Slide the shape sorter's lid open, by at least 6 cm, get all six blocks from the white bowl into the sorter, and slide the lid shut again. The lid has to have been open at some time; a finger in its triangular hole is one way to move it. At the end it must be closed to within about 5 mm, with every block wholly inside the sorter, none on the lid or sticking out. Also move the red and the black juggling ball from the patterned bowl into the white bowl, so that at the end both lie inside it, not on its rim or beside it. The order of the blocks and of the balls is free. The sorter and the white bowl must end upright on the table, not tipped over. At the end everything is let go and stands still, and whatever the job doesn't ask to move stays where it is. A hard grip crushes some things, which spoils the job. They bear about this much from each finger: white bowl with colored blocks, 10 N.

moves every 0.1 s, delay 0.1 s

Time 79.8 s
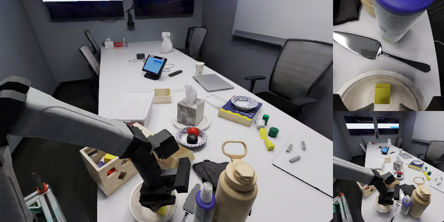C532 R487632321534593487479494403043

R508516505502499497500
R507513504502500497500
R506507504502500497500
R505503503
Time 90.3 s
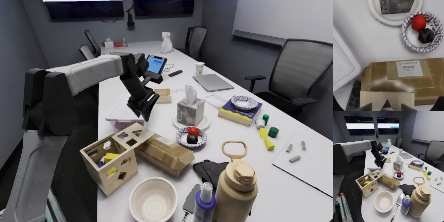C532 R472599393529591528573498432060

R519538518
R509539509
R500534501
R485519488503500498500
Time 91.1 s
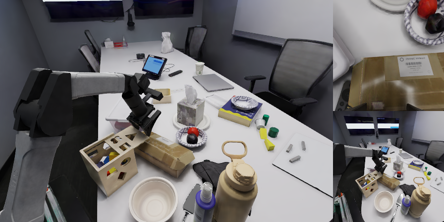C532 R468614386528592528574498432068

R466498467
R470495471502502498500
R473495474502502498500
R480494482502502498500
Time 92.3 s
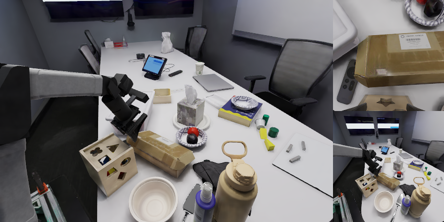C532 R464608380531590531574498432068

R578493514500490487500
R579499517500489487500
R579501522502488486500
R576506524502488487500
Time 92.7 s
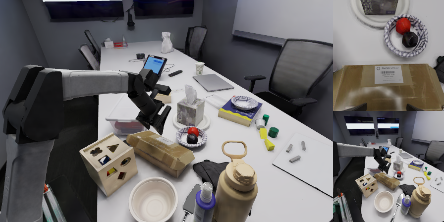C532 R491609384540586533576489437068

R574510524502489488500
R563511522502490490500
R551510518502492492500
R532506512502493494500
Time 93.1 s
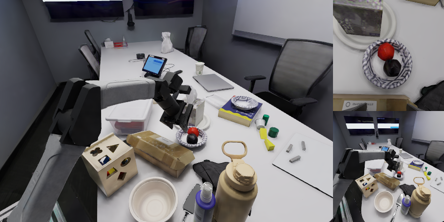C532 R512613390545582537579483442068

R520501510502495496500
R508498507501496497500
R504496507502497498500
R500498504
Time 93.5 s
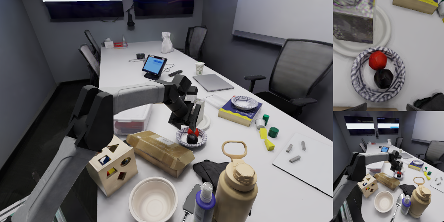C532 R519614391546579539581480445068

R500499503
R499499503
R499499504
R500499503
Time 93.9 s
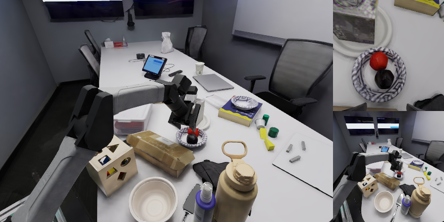C532 R519614392546579540582481446068

R501499502
hold
hold
hold
hold
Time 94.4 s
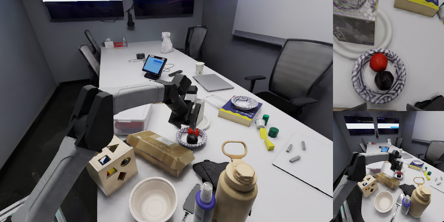C532 R520614392546579541582481445068

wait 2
R502512503500501501500
R505523507
R511542513502503502500
R516556518503504503500
R517553519503504502500
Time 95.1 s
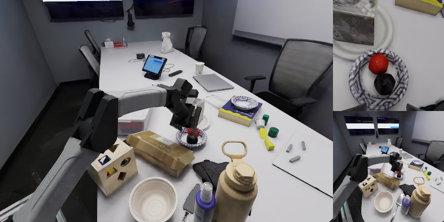C532 R522625395545579540581481445068

R517543519503503501500
R515524516503502500500
R514509515504502499500
R508500508503502499500
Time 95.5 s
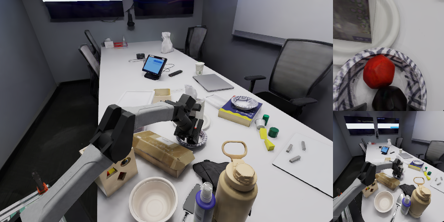C532 R526639401545579541581482444068

R502499501
R498502497500502502500
R498502497500502502500
R498502497500502502500
R498502497500502502500
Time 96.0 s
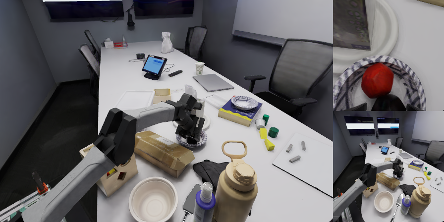C532 R527638402546578542581482444068

R499501498
hold
R500498499
R500498499
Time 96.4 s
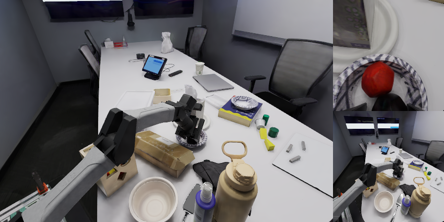C532 R527639402546578542580483443068

R500498499
R500498499
R501498499
R501497500
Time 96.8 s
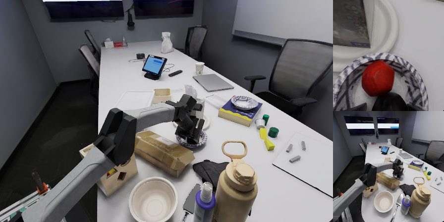C532 R527639401545579541580484443068

R501498500
R501498500
R501497500
R501497500
R501497500
R500498501
R500498501
R500498501
R500498501
R500498501
R500498501
R500498501500500500472
R500498501500500500472
R500498501500500500485
hold
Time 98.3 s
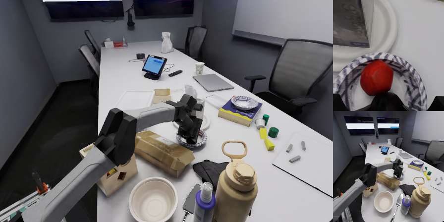C532 R527639401545579541580484443043

hold
hold
R500490500500500499507
R498480498
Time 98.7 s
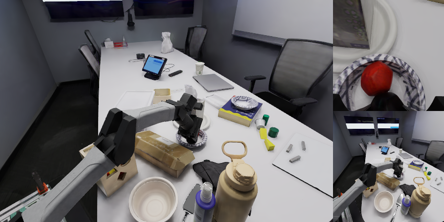C532 R527638401546579541580484443043

R494458490
R492435484
R485419470
R480413459503500497500
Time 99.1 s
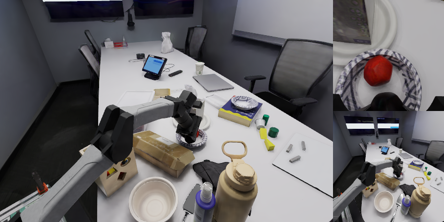C532 R524631398543581539581484443043

R472434444500500503500
R472458438497499508500
R468486432494498512500
R459507425490497516500
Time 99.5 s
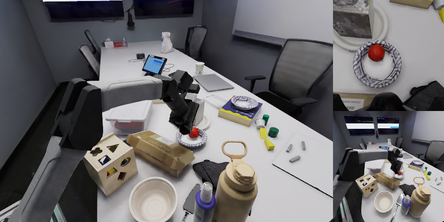C532 R515607379541582539580488442043

R452515422488497519500
R451509425489496518500
R453503427493496514500
R453500427495496511500
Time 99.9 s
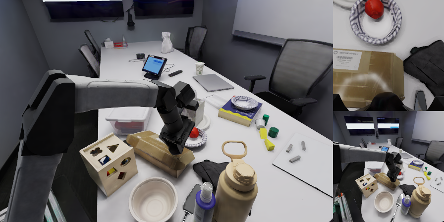C532 R503612356525592529582496443043

R455502428496496508500
R458504433497496507500
R465506444497496506500
R470507454498495505500
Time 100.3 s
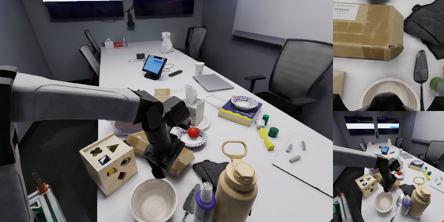C532 R489612333516596524582501442043

R479505470499495503500
R484504480499496502500
R490503490500496501500
R493503495500497501500
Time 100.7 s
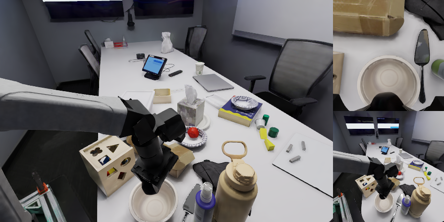C532 R484613323512597523583503444043

R494503496
R494503496
R494502496
R494502496
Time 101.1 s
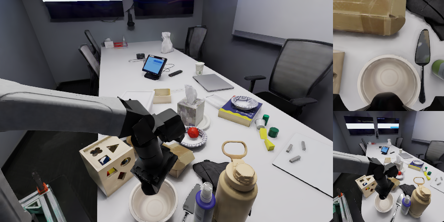C532 R483613323512597523584503445043

R495502497
R497501498
hold
hold
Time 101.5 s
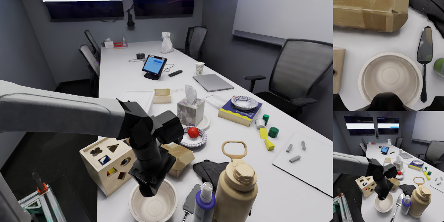C532 R482613322511597523584503446043

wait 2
R499510499
R498519498
R498535497499501500500
R500545498
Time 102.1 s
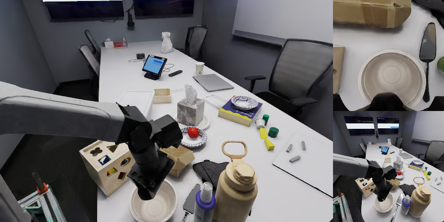C532 R480617321509597522584504446043

R505546501500502498500
R509546503
R512537505500502497500
R512529505501501496500
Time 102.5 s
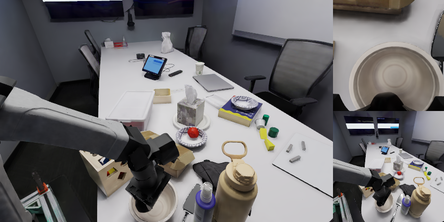C532 R477631319508597521584505446043

R511517504500501497500
R509511503
R507508502
R505508501
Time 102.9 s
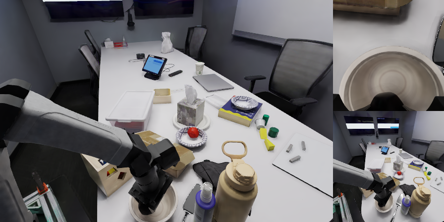C532 R479634320510597523584504446043

R504508501
R504508500
R504506500
R504502500
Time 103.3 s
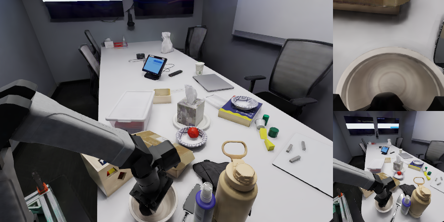C532 R479635320509597522584504446043

R504499501
R504498502
R503498502
R503498501
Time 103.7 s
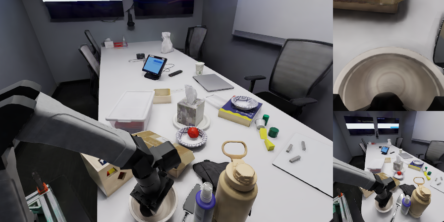C532 R480636320510597521583503445043

hold
hold
hold
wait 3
R499500500500500500525
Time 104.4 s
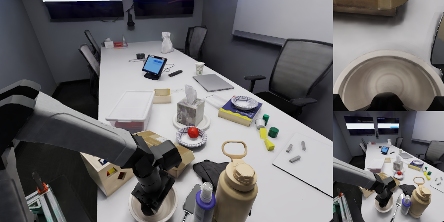C532 R481635320511597521583503445043

R499500500500500500525
R499500500500500500515
hold
hold
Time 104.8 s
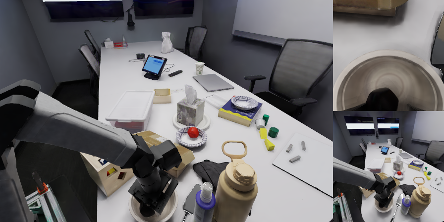C532 R481635320511597521583503445068

hold
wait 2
R498489498
R498477497
R503455507
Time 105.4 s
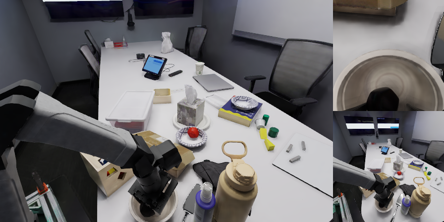C532 R480635320509597521583504445067

R511436518
R522434538502500497500
R523443550503499499500
R521469559507497498500
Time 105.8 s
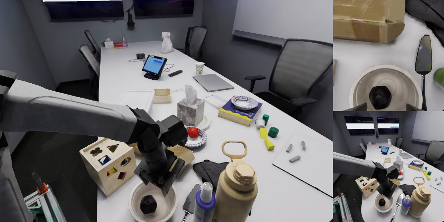C532 R490613332518595526584499446067

R521496561511495497500
R521513562513493497500
R530513571517492494500
R541506581520492489500
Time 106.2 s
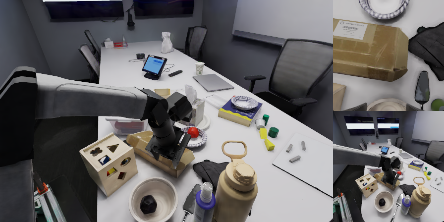C532 R497614348519592534586501450067

R545500586523491486500
R545498587523491486500
R544499586523491486500
R540500580521491487500
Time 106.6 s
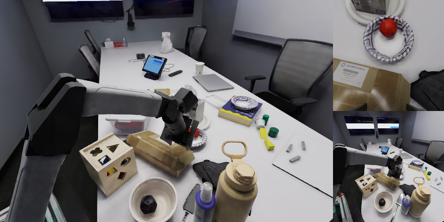C532 R510617372526582552590499457067

R536501573520492489500
R527499558516493491500
R520497546513494493500
R510496530509495496500
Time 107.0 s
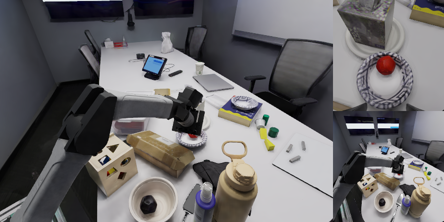C532 R523619394531568567592495462067

R505497521506496497500
R501499514504497499500
R500502512503497500500
R498504511503497500500
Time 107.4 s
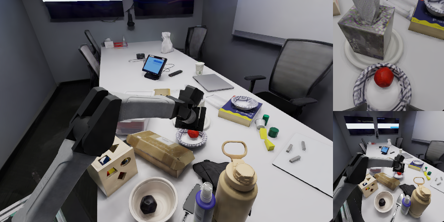C532 R525617397533564570592493463067

R497504509502497501500
R496505508502497501500
R496505507501497501500
R496505507501497501500
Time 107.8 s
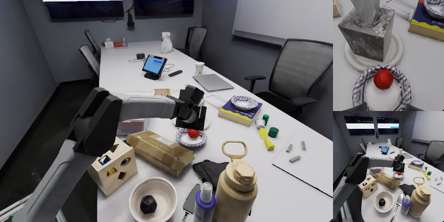C532 R525617398533563570593493463067

R496505507501497501500
R496505506
R498502504
R500499502
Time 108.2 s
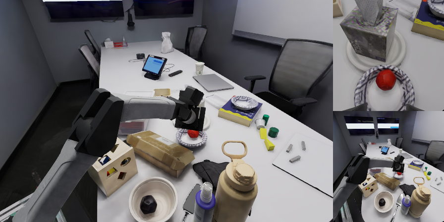C532 R524619399530563571594495465067

R501497501
R502497500
R501499499
hold
